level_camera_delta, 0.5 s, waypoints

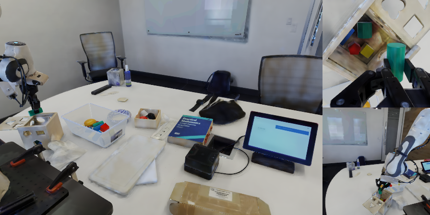R -651 454 904, -18 97 17, -69 -24 68, 28. Camera 642, -1 45 89, 100 3 0

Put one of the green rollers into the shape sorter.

R498570497501499500472
